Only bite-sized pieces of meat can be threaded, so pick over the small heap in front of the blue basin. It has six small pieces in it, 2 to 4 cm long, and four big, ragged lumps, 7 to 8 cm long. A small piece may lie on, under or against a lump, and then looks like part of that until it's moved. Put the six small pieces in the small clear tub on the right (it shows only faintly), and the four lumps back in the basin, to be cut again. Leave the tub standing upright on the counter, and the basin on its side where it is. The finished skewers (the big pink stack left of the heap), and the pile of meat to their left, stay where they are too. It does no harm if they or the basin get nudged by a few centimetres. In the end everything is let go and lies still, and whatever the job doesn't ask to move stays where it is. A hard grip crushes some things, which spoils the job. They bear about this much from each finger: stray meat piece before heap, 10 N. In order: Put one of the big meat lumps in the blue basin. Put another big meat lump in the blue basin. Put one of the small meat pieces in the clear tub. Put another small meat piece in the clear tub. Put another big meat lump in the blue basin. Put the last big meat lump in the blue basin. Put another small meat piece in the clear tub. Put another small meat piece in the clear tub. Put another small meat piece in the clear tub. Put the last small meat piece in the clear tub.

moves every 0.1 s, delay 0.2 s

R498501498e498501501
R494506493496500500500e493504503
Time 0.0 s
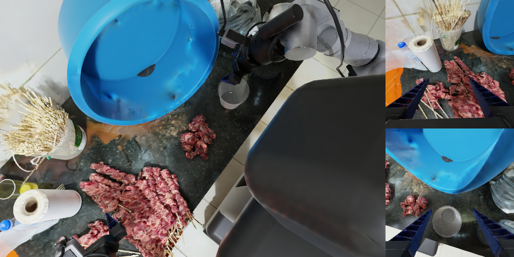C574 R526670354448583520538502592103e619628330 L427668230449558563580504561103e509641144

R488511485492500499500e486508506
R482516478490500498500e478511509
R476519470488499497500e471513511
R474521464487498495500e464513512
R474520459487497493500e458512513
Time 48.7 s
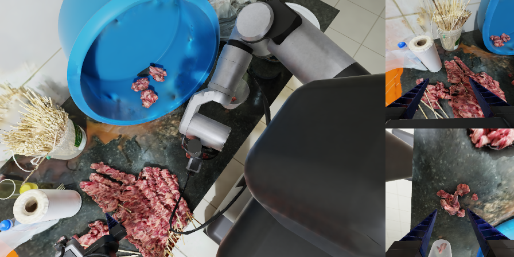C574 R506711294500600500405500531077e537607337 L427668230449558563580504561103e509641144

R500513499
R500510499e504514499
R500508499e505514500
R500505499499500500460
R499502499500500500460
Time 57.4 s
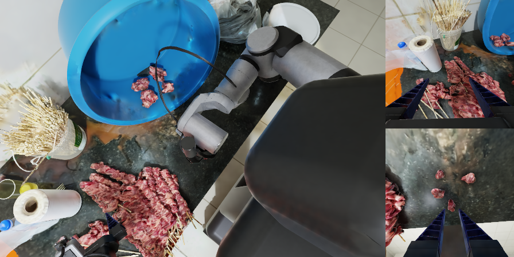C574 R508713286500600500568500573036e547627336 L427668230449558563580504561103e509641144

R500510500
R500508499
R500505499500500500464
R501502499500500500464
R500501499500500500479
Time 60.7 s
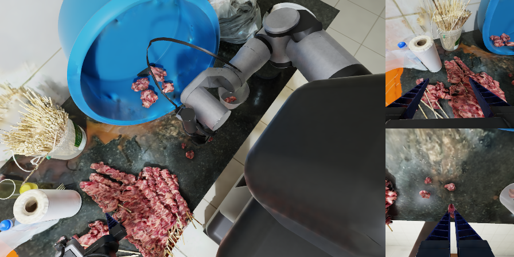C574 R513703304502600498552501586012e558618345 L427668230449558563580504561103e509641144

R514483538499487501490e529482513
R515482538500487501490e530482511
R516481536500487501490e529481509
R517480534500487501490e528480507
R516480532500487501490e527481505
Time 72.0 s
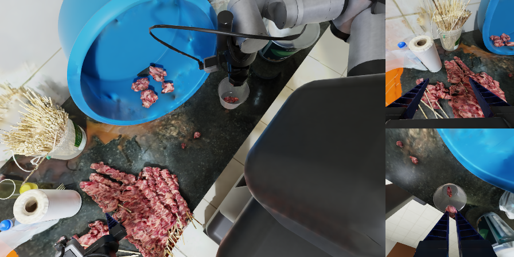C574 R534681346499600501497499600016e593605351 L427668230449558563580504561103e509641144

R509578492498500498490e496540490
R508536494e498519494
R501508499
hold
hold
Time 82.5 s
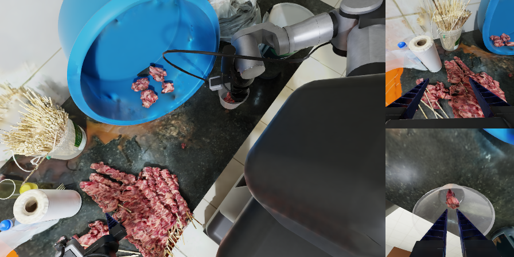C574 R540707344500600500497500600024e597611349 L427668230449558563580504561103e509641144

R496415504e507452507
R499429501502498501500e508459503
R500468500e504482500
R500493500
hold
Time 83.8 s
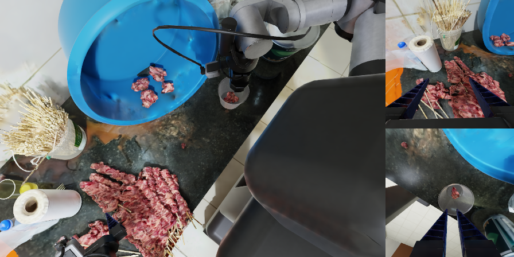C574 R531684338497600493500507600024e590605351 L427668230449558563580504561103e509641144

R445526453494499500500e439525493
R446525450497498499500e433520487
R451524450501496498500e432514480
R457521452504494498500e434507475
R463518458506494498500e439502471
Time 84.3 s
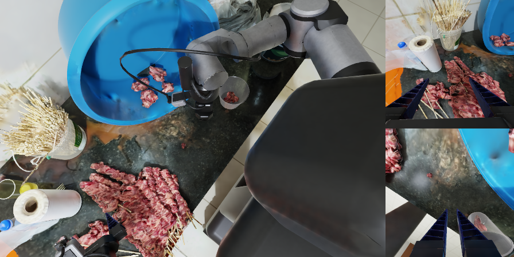C574 R504698313498599486498514599024e561616346 L427668230449558563580504561103e509641144

R469515465508494499500e448498470
R475512474508494500500e458496472
R482508483507495500500e470495478
R489504492505498501500e483496486
R495502497e494498495
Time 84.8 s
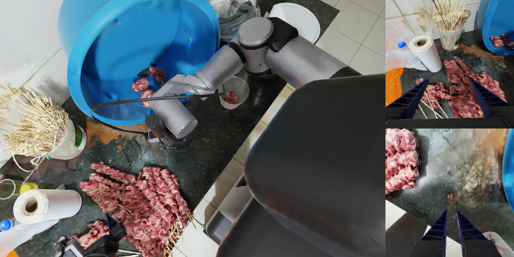C574 R490705296501600498488502599024e537617334 L427668230449558563580504561103e509641144

hold
hold
hold
hold
hold
hold
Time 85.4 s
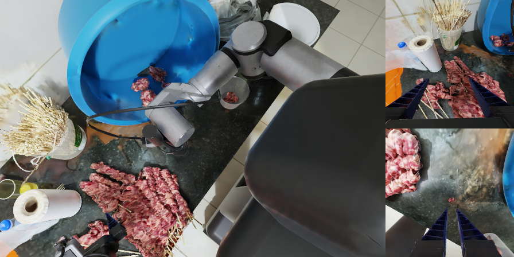C574 R488705295500600500488500599024e534616331 L427668230449558563580504561103e509641144

hold
R500506500500498500514
R500512500500496500514
R502515500500495499508
R501515501500495499500
R501514500500496500500
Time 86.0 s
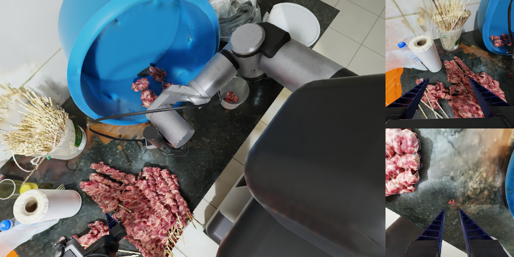C574 R488709295500600500483500599038e534617330 L427668230449558563580504561103e509641144

R502513500
R502513500
R501512500
R501510500
R501508500
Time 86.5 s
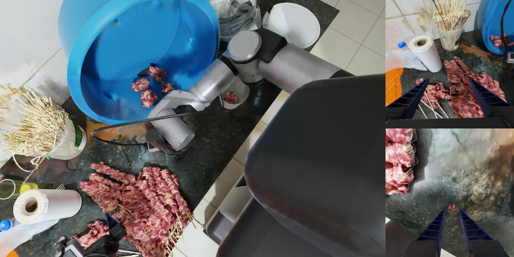C574 R488716295500600500479500598038e533620329 L427668230449558563580504561103e509641144

R501504500500500499471
R501501500500500499471
R501500500500500500484
hold
hold
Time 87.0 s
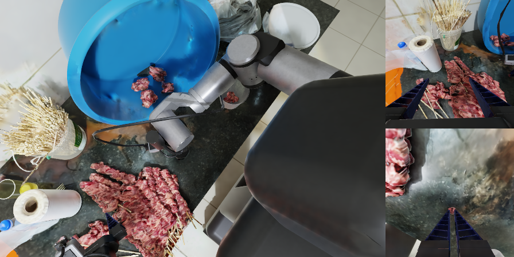C574 R488718295500600500479500598012e533622328 L427668230449558563580504561103e509641144

hold
R501494501
R501488500
R499485500
R499485499
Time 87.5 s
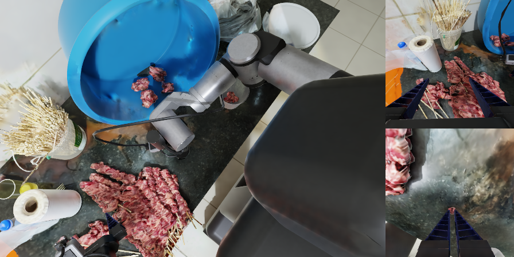C574 R489715295500600500480500598012e534621329 L427668230449558563580504561103e509641144

R499485500
R499484500
R499489500
R499496500
hold
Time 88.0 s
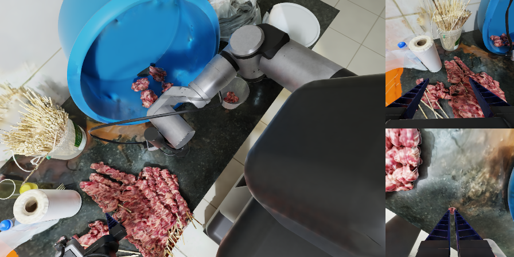C574 R488709295500600500479500598012e534617331 L427668230449558563580504561103e509641144

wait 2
R502498501499500500500e503500502
R507496505496502499500e511502509
R514493512493505499500e524505518
R521489520492507500500e537507525
R527484528491508500500e548506529
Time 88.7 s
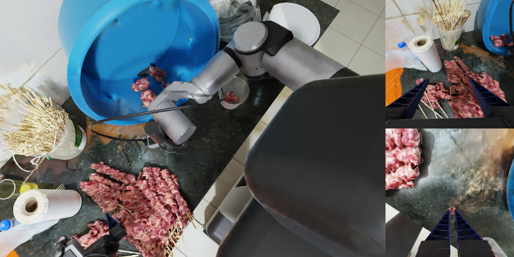C574 R491707298500600495483505598012e541618335 L427668230449558563580504561103e509641144

R533481536491508501500e557503529
R539478545494508503500e565498526
R546475550498507502500e569492521
R551473551502506502500e567485515
R553471549505504501500e564478509
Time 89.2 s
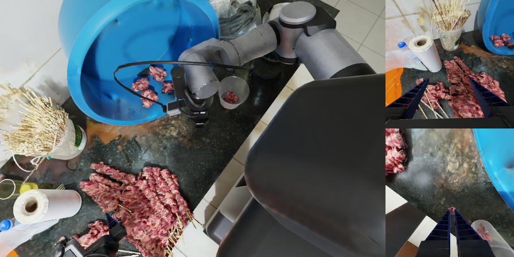C574 R510696319497599484496516599012e568616347 L427668230449558563580504561103e509641144

R554471544507501499500e557474504
R550472537508499498500e547473500
R543476529508498497500e537474497
R532481520507498497500e525479497
R519488511504498498500e514487498
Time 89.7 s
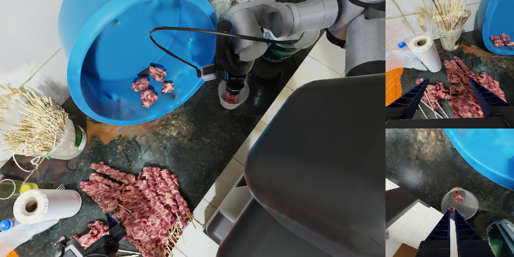C574 R536682341498600496498504600012e594606351 L427668230449558563580504561103e509641144

R507496503e506495499
hold
hold
hold
hold
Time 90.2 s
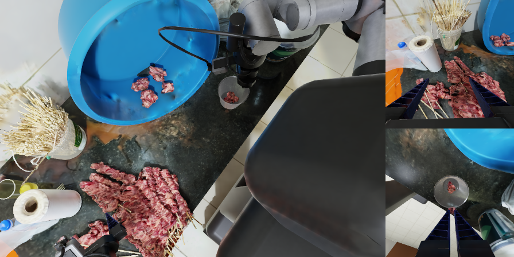C574 R541679344500600500496500600012e600603350 L427668230449558563580504561103e509641144

R499508501e500504500
R497528503500501501500e498516499
R497551502e497530496
R502564498e496536494
R505561494e496534492
R506541494499500498500e497523494
R503517497e498510497
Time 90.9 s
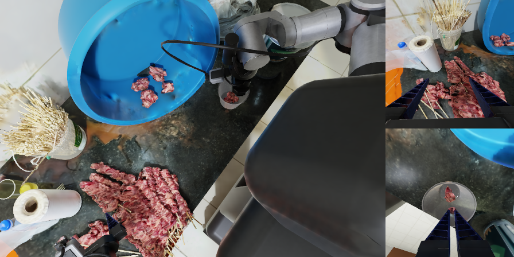C574 R540703345499600501497499600012e599612348 L427668230449558563580504561103e509641144

R500504500
hold
hold
hold
R499500500500500501508
R499499500500500500508
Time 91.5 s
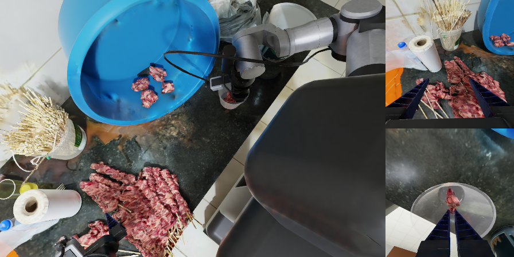C574 R541707344501600500497500600012e598617347 L427668230449558563580504561103e509641144

R500499500500500500505
hold
hold
hold
hold
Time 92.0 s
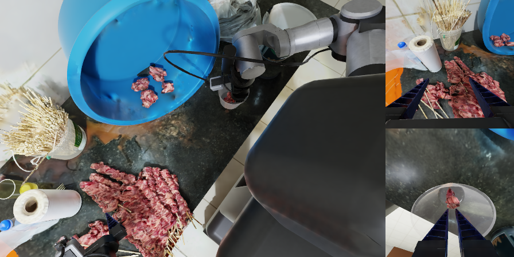C574 R541707344500600500497500600020e599615347 L427668230449558563580504561103e509641144

R498484502e501491503
R497450503e503472507
R497424503e505458509
R499436501e505464505
R500471501e503484502
R500494501
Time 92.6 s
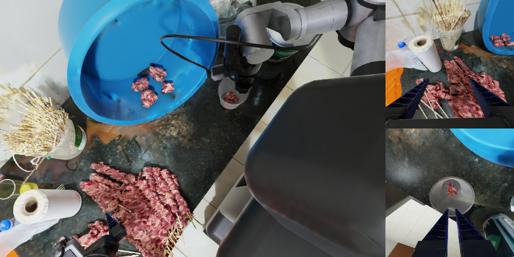C574 R541684344500600499497501600020e599606349 L427668230449558563580504561103e509641144

hold
hold
hold
hold
hold
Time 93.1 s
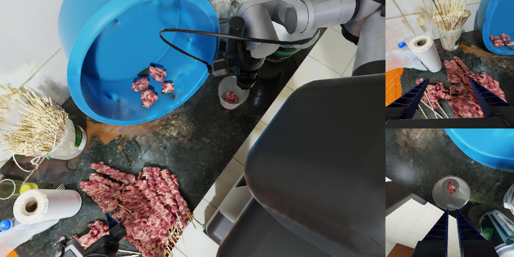C574 R541682344500600500497500600020e600603350 L427668230449558563580504561103e509641144

hold
hold
hold
hold
hold
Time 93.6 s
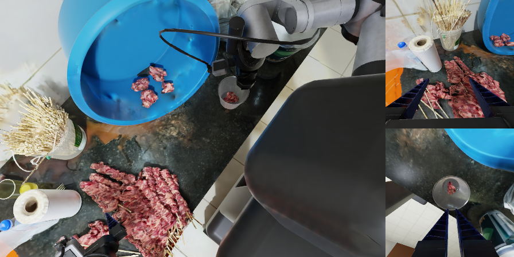C574 R541682344500600500497500600020e600603350 L427668230449558563580504561103e509641144

hold
hold
hold
hold
hold
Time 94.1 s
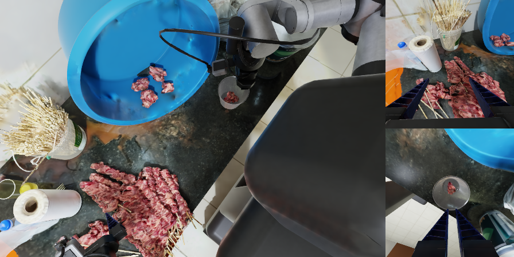C574 R541682344500600500497500600020e600603350 L427668230449558563580504561103e509641144

done
